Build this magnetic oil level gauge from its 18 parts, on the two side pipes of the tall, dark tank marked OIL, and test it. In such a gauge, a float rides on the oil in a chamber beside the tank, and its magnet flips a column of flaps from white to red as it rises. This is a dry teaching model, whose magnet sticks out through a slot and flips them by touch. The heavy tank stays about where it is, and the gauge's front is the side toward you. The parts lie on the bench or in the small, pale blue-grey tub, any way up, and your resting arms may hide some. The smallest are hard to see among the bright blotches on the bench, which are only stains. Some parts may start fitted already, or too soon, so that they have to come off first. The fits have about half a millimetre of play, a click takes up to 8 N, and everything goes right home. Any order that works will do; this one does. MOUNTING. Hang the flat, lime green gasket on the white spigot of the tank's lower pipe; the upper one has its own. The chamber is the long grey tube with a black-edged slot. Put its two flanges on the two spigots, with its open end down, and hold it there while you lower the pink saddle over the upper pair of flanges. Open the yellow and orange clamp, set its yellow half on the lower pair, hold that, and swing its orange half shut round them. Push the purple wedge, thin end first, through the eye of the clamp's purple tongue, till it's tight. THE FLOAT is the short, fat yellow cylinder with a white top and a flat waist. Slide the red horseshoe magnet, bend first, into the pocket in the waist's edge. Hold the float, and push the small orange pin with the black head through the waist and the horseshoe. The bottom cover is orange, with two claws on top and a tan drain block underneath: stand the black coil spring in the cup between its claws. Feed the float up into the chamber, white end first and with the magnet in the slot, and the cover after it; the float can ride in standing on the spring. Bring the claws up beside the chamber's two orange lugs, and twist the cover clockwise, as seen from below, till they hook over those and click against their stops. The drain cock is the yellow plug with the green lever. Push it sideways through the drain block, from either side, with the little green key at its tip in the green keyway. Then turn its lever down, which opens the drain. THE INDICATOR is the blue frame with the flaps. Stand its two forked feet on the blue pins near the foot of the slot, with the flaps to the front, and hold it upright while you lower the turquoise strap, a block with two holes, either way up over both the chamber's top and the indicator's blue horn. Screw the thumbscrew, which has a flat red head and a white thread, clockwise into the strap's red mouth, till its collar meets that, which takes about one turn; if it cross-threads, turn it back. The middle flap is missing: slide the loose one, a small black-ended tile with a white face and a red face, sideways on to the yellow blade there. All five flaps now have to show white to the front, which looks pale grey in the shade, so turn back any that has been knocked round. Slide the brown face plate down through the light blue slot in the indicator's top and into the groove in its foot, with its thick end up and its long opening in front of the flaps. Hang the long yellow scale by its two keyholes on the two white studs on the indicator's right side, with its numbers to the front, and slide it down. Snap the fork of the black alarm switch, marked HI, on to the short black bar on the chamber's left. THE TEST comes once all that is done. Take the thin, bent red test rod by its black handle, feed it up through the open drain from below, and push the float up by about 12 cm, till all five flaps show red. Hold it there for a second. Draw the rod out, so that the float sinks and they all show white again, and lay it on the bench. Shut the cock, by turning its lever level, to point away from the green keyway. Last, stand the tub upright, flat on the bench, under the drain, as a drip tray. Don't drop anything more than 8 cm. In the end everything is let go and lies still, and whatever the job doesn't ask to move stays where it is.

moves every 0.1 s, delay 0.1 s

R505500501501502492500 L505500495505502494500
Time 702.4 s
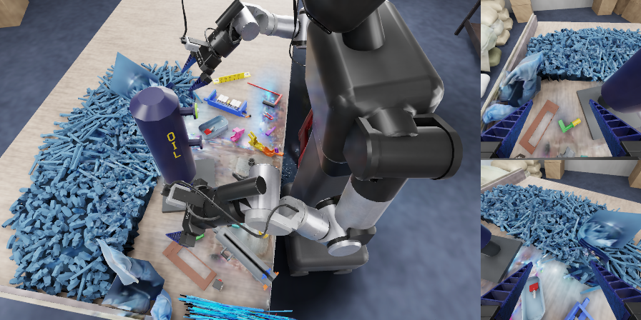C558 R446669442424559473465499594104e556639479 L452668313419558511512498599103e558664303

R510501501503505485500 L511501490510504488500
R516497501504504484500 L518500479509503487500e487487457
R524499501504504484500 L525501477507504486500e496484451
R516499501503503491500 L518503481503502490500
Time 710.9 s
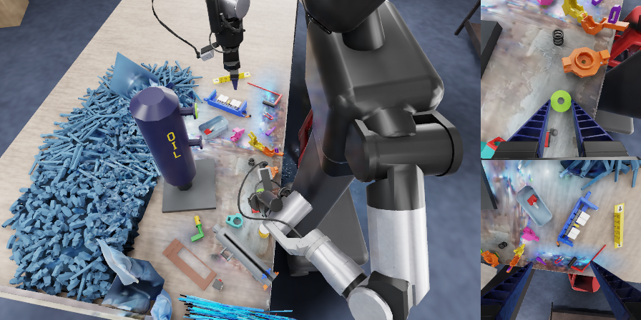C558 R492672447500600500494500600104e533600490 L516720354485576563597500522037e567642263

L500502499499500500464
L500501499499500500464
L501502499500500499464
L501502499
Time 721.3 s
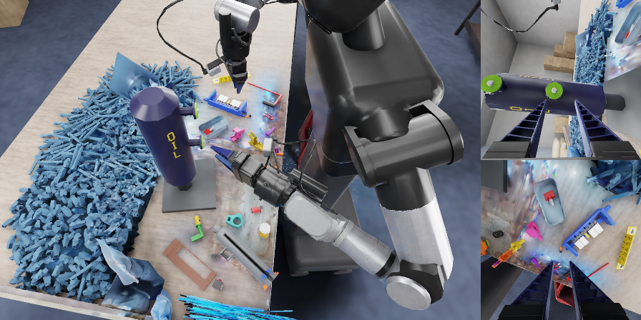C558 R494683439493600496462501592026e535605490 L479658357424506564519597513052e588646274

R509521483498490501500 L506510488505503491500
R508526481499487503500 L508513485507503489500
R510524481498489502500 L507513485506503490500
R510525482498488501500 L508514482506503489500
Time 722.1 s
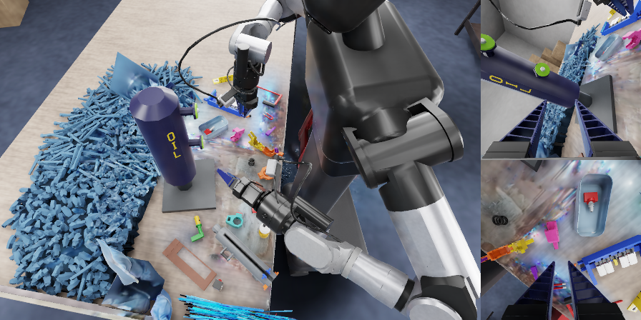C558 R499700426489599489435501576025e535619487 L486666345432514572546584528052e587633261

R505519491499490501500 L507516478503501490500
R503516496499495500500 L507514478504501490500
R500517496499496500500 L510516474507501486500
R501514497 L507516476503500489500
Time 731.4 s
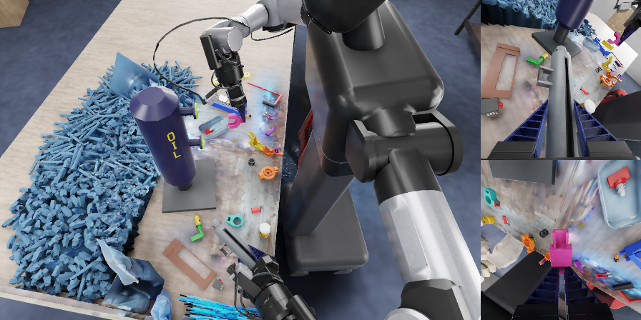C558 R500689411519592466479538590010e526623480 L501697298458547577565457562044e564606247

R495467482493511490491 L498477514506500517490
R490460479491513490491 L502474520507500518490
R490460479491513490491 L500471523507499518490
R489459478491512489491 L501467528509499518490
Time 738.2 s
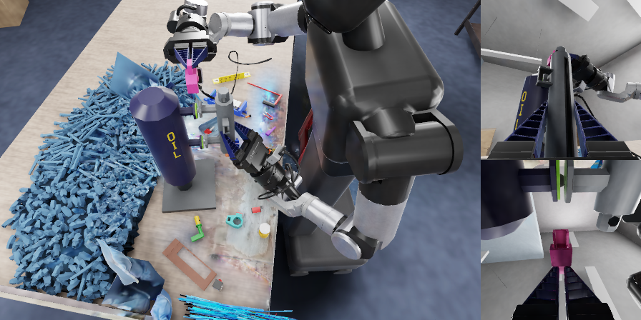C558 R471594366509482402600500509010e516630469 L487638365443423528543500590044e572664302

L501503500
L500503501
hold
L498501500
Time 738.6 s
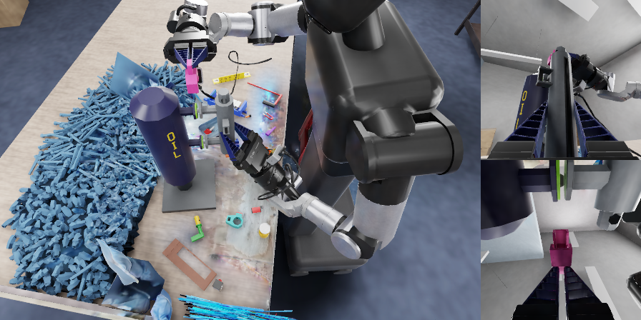C558 R471594366509482402600500509010e516630469 L487638364443423528543500590044e572664302

L496500500
L497500500e492500496
L495501499e491500496
L500500500
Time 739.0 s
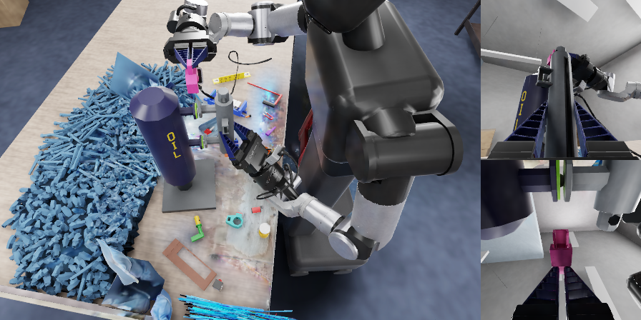C558 R471594366509482402600500509010e516630469 L487638365443422528544501590044e570664302

hold
hold
hold
hold
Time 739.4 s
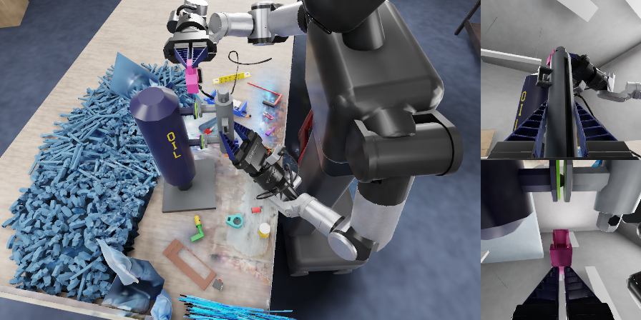C558 R471594366509482402600500509010e516630469 L487638365443423528544500590044e570664301

L502501500
L504501501
L504501501
L503500501
L502499501
L501500500
L501501498
hold
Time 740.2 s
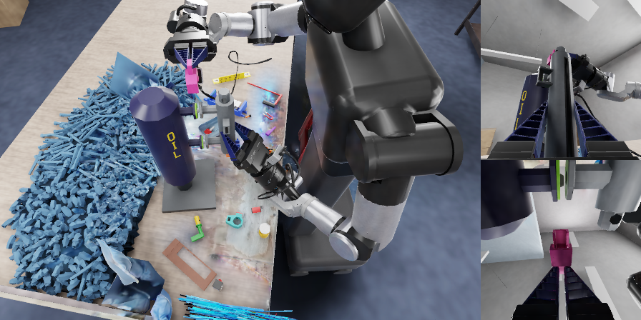C558 R471594366509482402600500509010e516630469 L488639364443423528543500590044e571664301

hold
L498500500
L495500500
L493500500e490500498
L493500500e490500498
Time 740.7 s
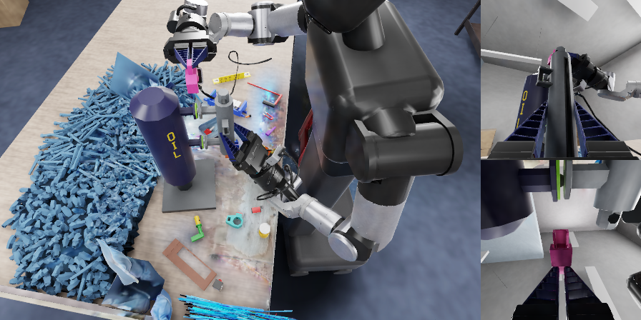C558 R471594366509482402600500509010e516630469 L487638364443422528543500590044e570664301

L494501500
L495503500
L500500500
L500500500500500500490
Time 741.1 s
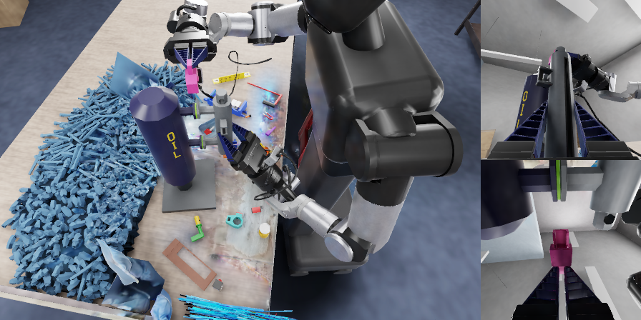C558 R471594366509482402600500509010e516630469 L486638364444422528544501590044e568664300

hold
hold
hold
hold
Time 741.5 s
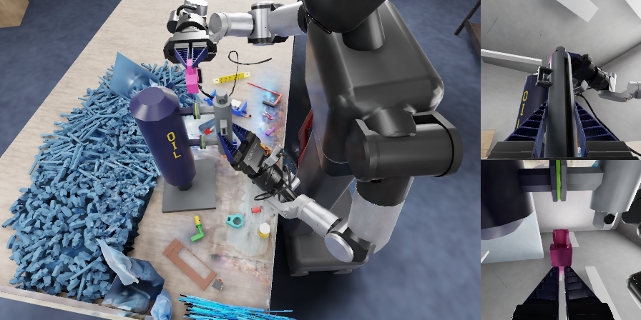C558 R471594366509482402600500509010e516630468 L486638364444422528543501590044e568664300

R501503493
R501506487
R503507485
R503505489
R502506494
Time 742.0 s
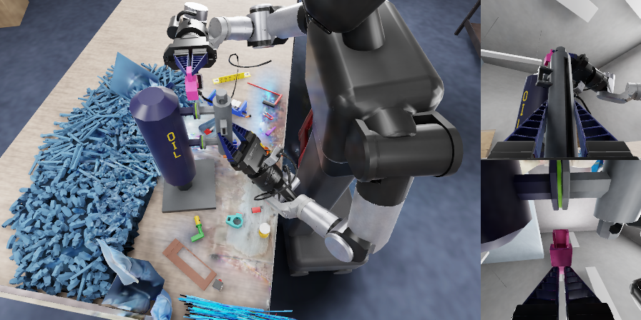C558 R472595361509482402600499509010e516632467 L486638364444422528543501590044e568664300

R501507497
R501508499
R501508499
R501508499
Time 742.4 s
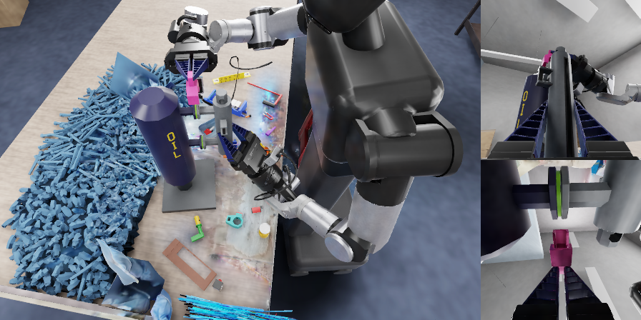C558 R472598361509482402600500509010e516633466 L486638364444422528543501590044e568664300

R501508499
R501507499
R500504499
R500502499
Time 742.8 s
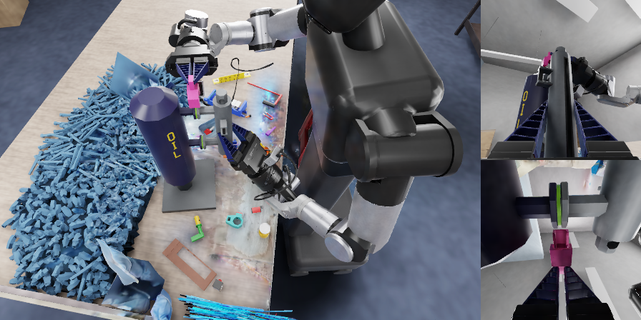C558 R472600361509482402600499509010e516634465 L486638364444422528543501590044e568664300

hold
R501501499
R501501500
R501501500
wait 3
R500501501
hold
hold
R499502501
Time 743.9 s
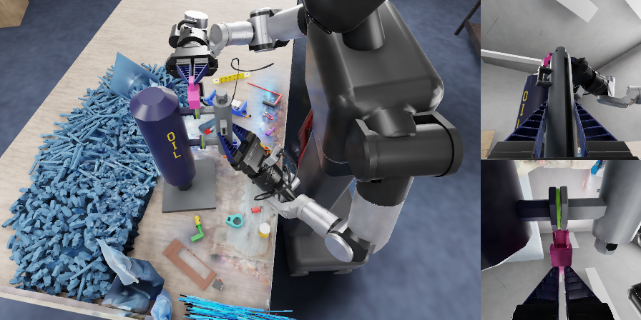C558 R472600360509482402600500509010e517634465 L486638364444422528543501590044e568664300

R499504501
R500506500
R500504500
R500504500
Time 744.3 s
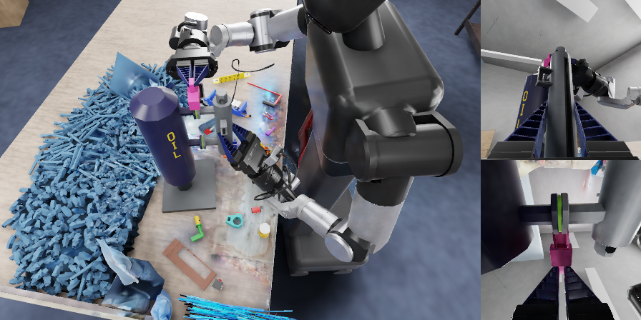C558 R472602361509482402600500509010e517635465 L486638364444422528543501590044e568664300

R500505500
R500507500
R500505500
R500504500
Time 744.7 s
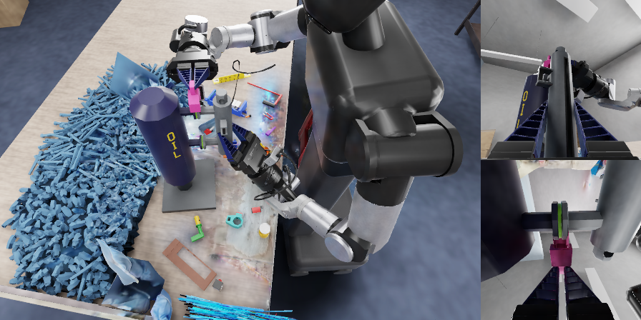C558 R472604361509482402600500509010e517635465 L486638364444422528543501590044e568664300

R500505500
R500507500
R500505500
R500504500
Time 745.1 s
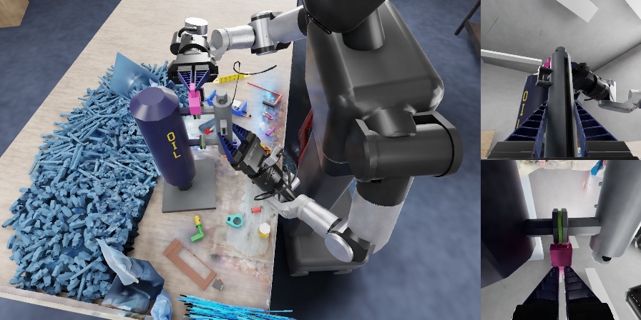C558 R472606361509482402600500509010e518636464 L486638364444422528543501590044e568664300

R500505500
R500507500
R500505500
R500505500
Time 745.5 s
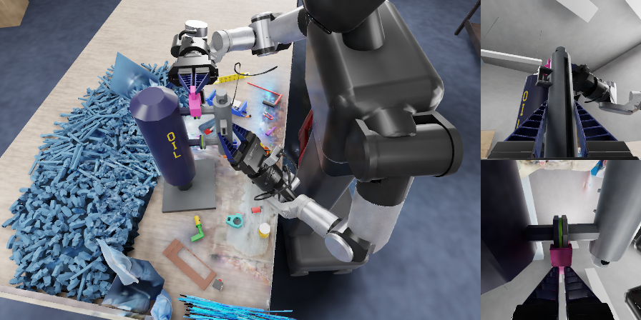C558 R472607361509482402600500509010e518637464 L486638364444422528543501590044e568664300

R500505500
R500507500
R500504500
R500505500
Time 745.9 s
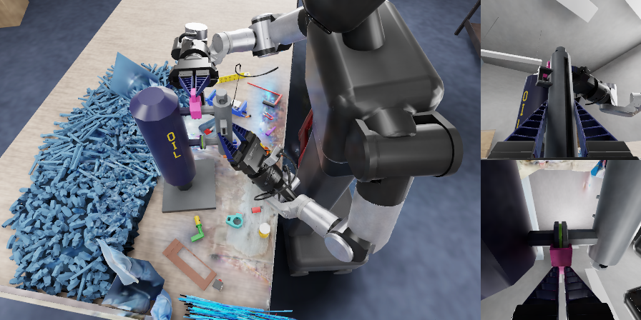C558 R472609361509482402600500509010e519638464 L486638364444422528543501590044e568664300

R500505500
R500507500
R500504500
R500505500
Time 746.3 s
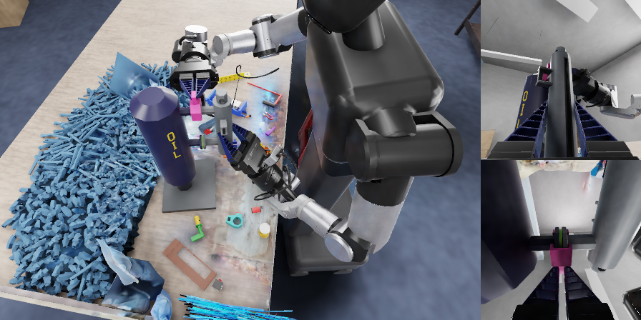C558 R472611361509482402600500509010e519638463 L486638364444422528543501590044e568664300

R500505500
R500507500
R500504500
R500505500
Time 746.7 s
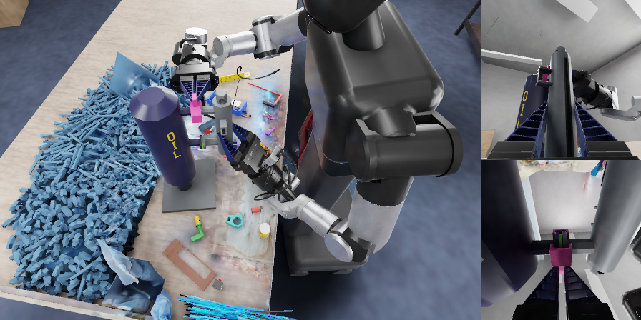C558 R472613361509482402600500509010e519639463 L486638364444422528543501590044e568664300

R500507500501500500491
R500507500
R500500500500500500491
hold
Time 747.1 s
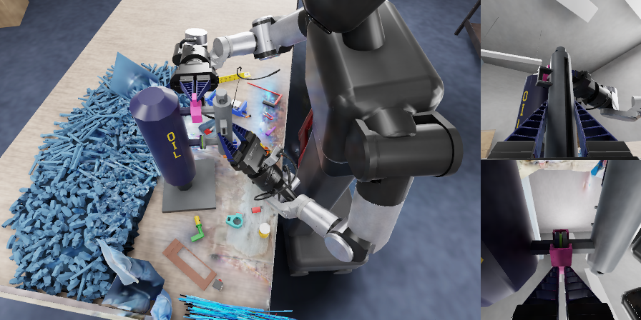C558 R472613361509481402600500509010e520639463 L486638364444422528543501590044e568664300

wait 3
R501501500
R501501500500500500514 L500500500500500500514
R501501500500500500509 L500500500500500500509
R501500500500500500506 L500500500500500500507
hold
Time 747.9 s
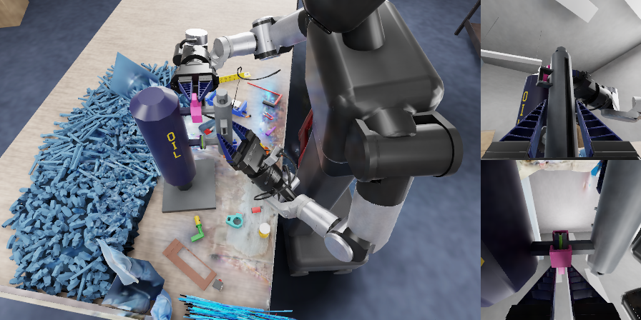C558 R472613361509481402600500509019e520639463 L486638364444422528543501590053e568664300

hold
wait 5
R498503512 L506509497
R497505523 L513517494
R499509524506496504520 L514520487498501495500
